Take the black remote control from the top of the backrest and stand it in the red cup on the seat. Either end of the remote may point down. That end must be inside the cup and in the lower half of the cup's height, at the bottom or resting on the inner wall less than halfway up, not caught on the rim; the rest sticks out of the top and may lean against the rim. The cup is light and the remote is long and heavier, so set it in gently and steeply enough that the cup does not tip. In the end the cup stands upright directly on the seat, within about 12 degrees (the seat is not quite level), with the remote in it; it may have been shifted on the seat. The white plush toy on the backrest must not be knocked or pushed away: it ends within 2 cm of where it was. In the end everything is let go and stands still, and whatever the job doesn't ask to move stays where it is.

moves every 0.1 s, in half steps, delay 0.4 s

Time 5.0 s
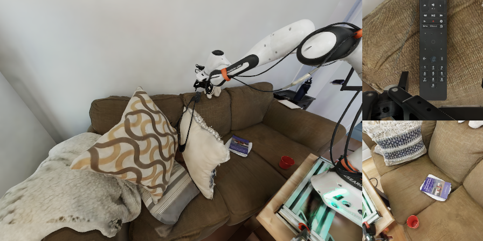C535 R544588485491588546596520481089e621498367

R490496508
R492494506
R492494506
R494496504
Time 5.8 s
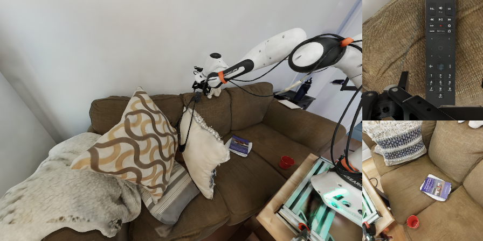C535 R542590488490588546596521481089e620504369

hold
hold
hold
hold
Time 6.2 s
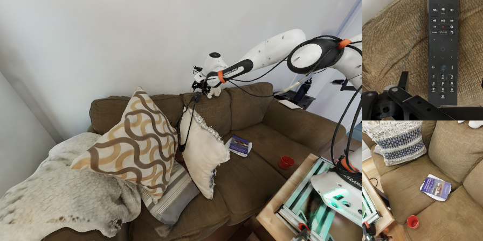C535 R541590489491588546596520481089e620505369

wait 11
R502508496496500500500
R502518494494500500500
R500532496488498500494
R498544500486498500494
R496552508484498502492
R492558516484498504500
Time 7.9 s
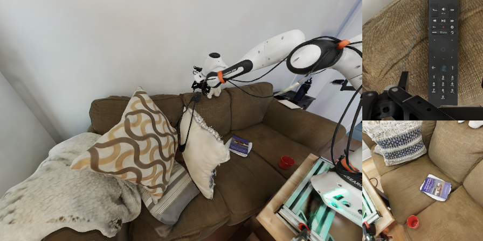C535 R541591488491588546596520481089e619506369

R488554522488500504495
R486548524494500506500
R484538522496500506500
R484532518498500506500
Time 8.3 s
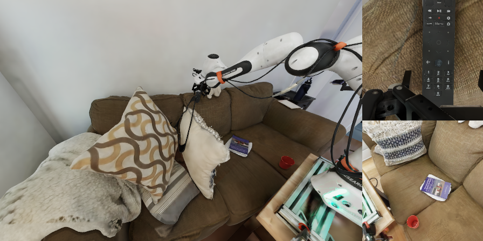C535 R543596487493591540597516481079e619509370

R486520514498500506475
R488512510498500506475
R488508506498500506478
R488506502496500504489
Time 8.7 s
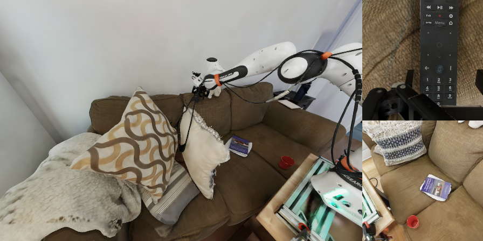C535 R542602490493592538597515480075e618517372

R490506502
R490506502
R490506502
R492506502
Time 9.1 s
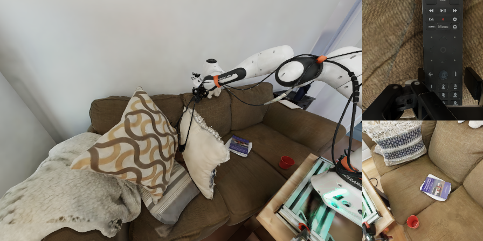C535 R542603490493592538597516480051e618519373

R496504500
hold
hold
hold
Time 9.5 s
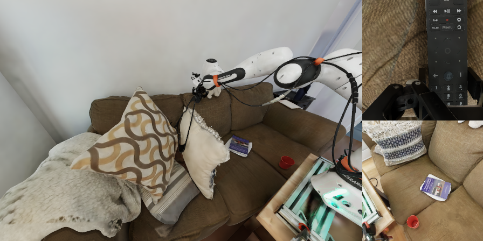C535 R541603491491593537596517480051e618521373

R502496500500500500460
R502498500500500500460
R502498498500500500460
R502498498500500500460
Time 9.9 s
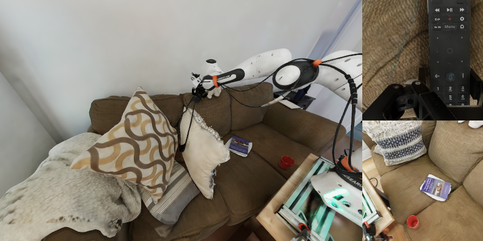C535 R541604491491593537596517480050e617522373

R502498498500500500460
R502498498500500500460
hold
hold
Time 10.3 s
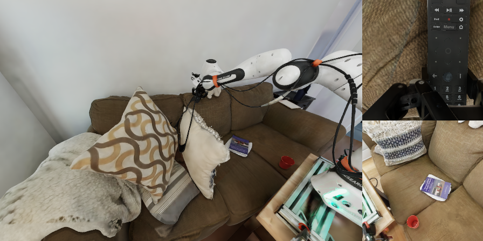C535 R541604491491593537596517480045e617522373

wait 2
R498486496
R494472492
R490450482
R488432472
R494414452
R502404436
R530404410
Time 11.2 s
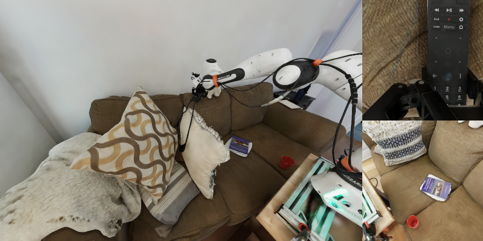C535 R539600490491592538596518481045e617519372

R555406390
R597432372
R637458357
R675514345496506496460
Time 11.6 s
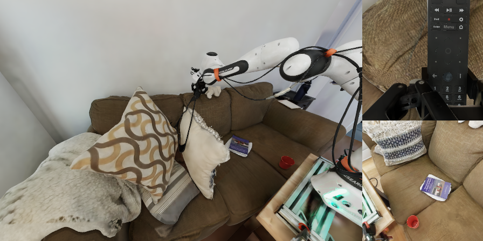C535 R538589485490592537597518482045e619507369

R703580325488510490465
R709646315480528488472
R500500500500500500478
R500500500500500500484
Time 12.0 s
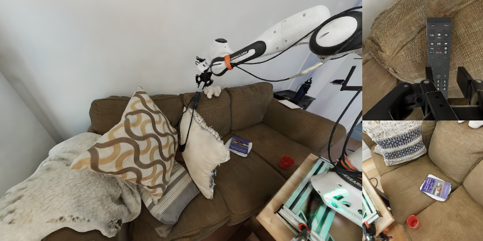C535 R546568478486589543595524481029e627486361

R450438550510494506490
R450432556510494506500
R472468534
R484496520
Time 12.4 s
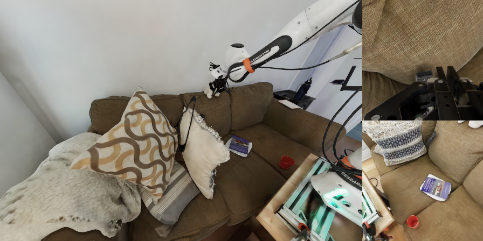C535 R566581462493593537594518473003e635473353

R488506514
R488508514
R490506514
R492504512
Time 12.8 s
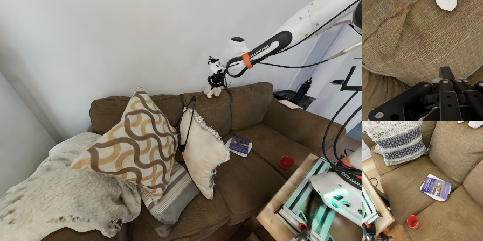C535 R561572468489590542595522476000e635473353

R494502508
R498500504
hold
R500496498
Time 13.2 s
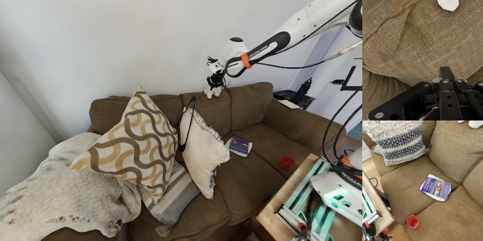C535 R560573469489591541595522476000e635474354

R502498496
R502498496
R502498496
R502498496
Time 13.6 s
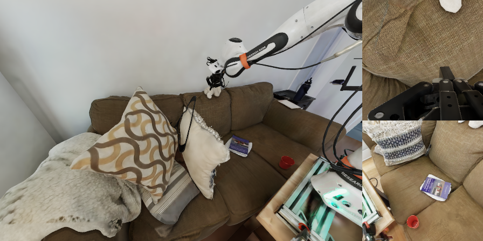C535 R560573470489591541595522476000e634475355

R502510482500502500540
R502520466500504500540
R502540444498510500540
R500556426500514502540
R500574414502516502540
R502588408504518502540
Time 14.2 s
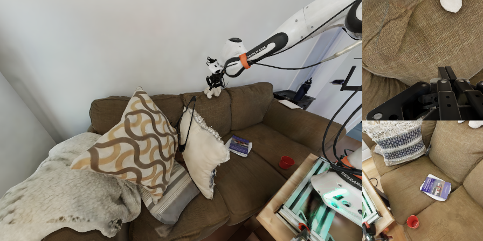C535 R560574469489591540595522476014e634475355

R504602410504520502540
R502610416504522504537
R500614430504520504527
R496616444504520504518
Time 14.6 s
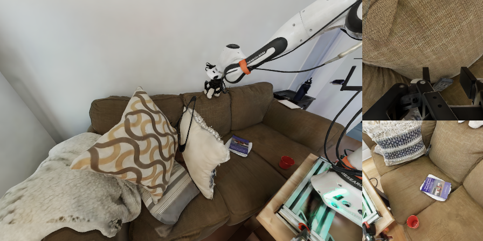C535 R558587457492592538593521468057e631475354

R492614458504518506508
R490610470504516506500
R490602478504514506500
R490594486504512506500
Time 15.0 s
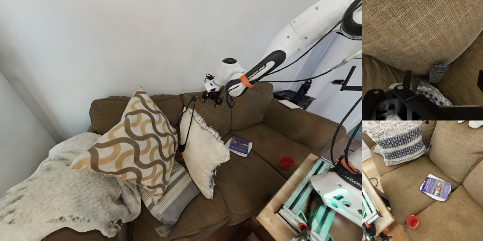C535 R558604446497593537589520459089e625478353

R488582494506508506500
R486574502508506504500
R484566506508502504500
R484560508508500504500
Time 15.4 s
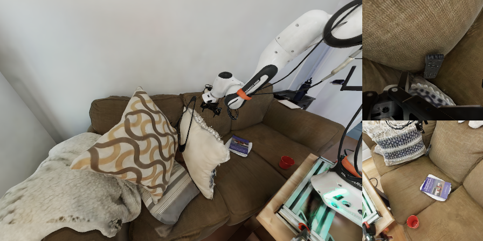C535 R557618441498593536586520452089e619484354

R484550510508500504500
R488542510508500504500
R488532510508500504500
R488524510506498504500
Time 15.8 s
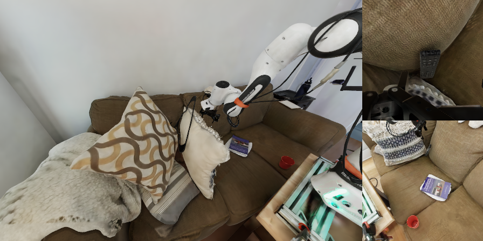C535 R557628439499593536584520450089e615490356

R490514510506498504500
R490506510506498504500
R490502508506498506500
R492500508506498506500
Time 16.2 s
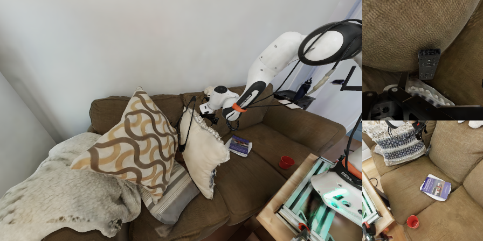C535 R556634439500593536584520450089e612494357

R494502506506498504500
R494502506506498504500
R496502504
R496502502
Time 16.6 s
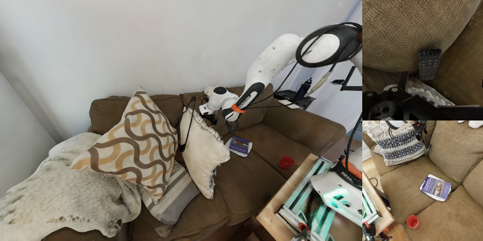C535 R556635440499593537584520450089e611495357

hold
hold
hold
hold
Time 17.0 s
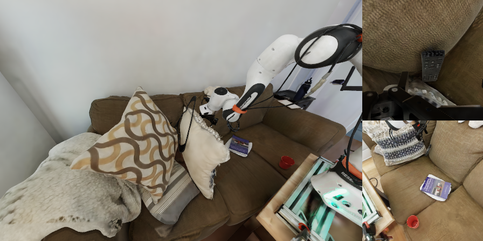C535 R555635440498592539584523451089e611495357

hold
hold
hold
R498516500500494502500
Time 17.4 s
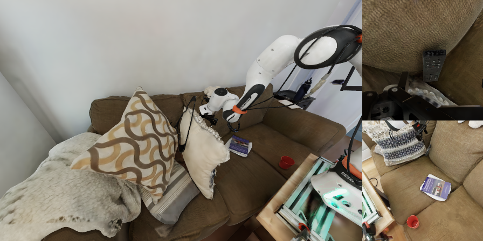C535 R555635440497592539584523451089e611496357

R496530498500490504500
R494556498502482506492
R492576500502476508492
R488590504504472508489
R484596508504468508495
R482592512504470508492
R478584516504472506500
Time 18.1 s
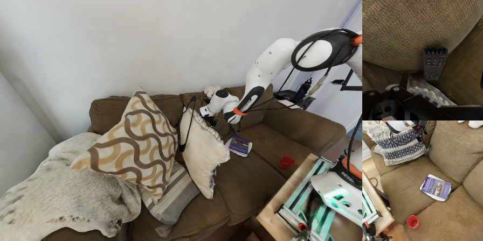C535 R555641440491592539587526459080e609501359

R478570520504480504493
R480560524504486504500
R482546526502490504500
R486540524502494502500
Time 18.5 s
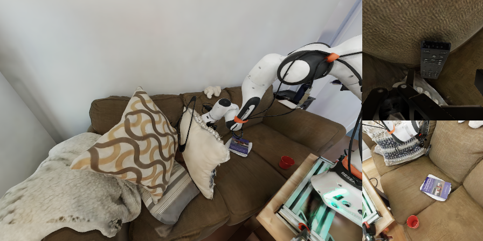C535 R554653439484591538590529469071e607511362

R488532520
R488526514
R490516512
R492508510
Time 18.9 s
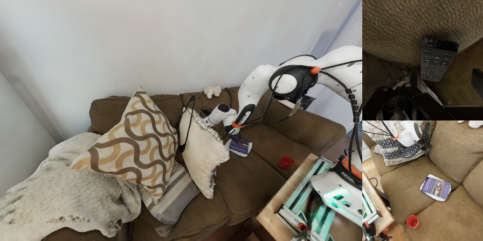C535 R552661441481590539591531474068e606519364

R494504508
R496502506
R498502504
R498502504
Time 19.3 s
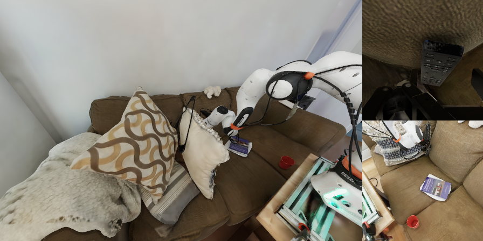C535 R551663443480590539592531475068e606523365

hold
hold
hold
hold
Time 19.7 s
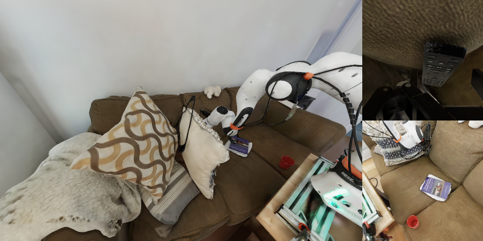C535 R550663443480590539592532475068e607524365

hold
hold
hold
hold
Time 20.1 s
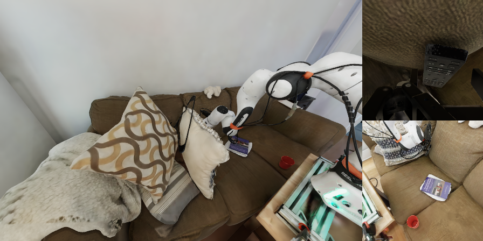C535 R550664444479590538592532475068e608524366

hold
R498504502
R496510504
R496510504
R494512506
R494514508
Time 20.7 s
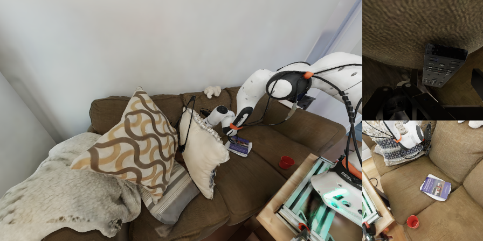C535 R551664443480590538592531475068e608524366

R494512508
R494514510
R494518510
R494516510
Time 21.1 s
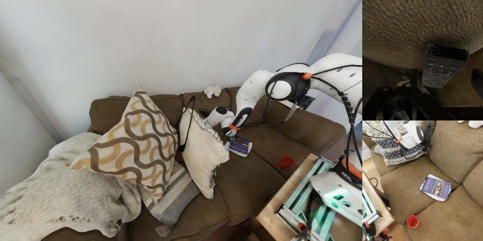C535 R550665444480590539592531475068e608525367

R494516510
R492518510
R494514510
R494516510
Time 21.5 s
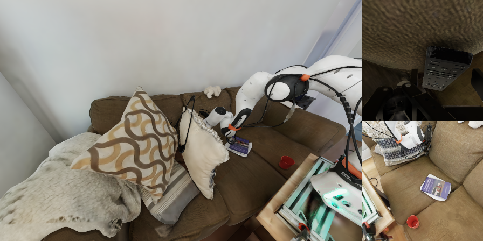C535 R550667445481590539592531475068e609527367

R494516510
R494516508
R494514508
R494510506
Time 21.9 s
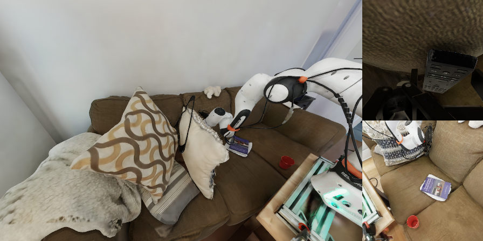C535 R549669446481590539592531475068e609530368

R496506504
R496504504
R498502502
hold
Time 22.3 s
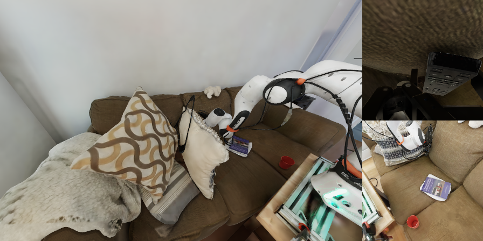C535 R549671447480590539592531475068e610532368

hold
hold
hold
hold
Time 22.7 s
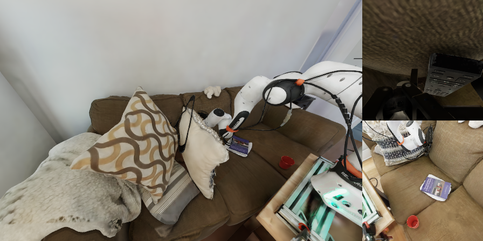C535 R548671447480590539592531475068e610533369

R500500500500500500460
R500500500500500500460
R500500500500500500460
R500500500500500500460
R502500500500500500460
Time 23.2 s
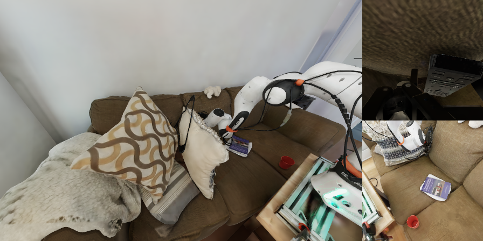C535 R548671447480590539592531475060e610533369

R502500500500500500460
R502500500500500500460
hold
hold
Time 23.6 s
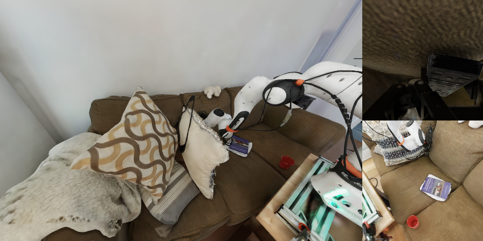C535 R548671447480590539592531475047e610533369

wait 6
R506492498
R512484496
R522472492
R532458488
R546440484
R554424478
R562408470
R568398460
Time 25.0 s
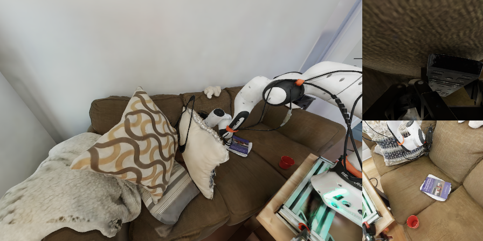C535 R549671447479590538592532475047e610531369

R580392448
R592388440
R606390432496520496490
R618390427492536492490
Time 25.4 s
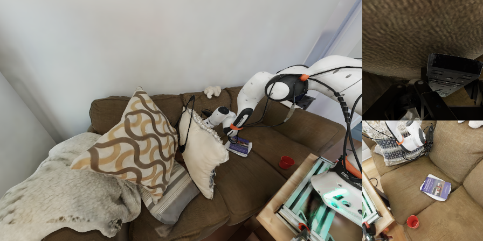C535 R557664447479590539592532476047e610524368

R618398425490554490490
R612404425490568488490
R614414427490574484490
R614420429490578482490
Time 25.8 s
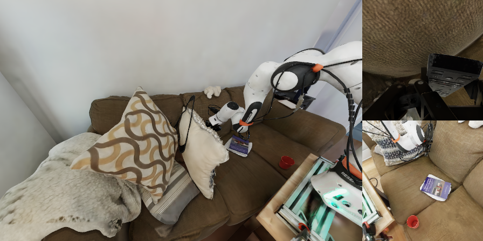C535 R571653443484590540591529472047e608510363

R616426431490578484490
R618430435490578484490
R618438435490578486490
R614444437490578486490
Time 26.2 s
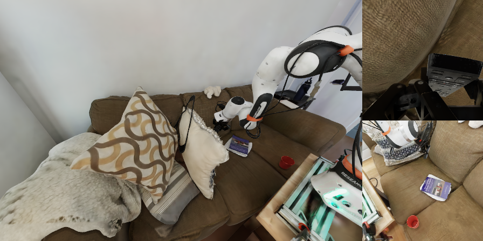C535 R589643436507592538577519439047e609495355

R610450438492578486490
R608454440492576486490
R608460442492576486490
R608462446494578486490
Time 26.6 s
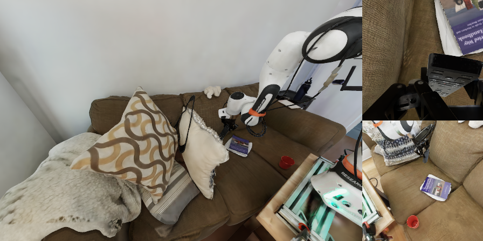C535 R605638431526592529554511416047e612487351

R608466448494578486490
R608470450494578486490
R606472456494576486490
R606474462496576484490
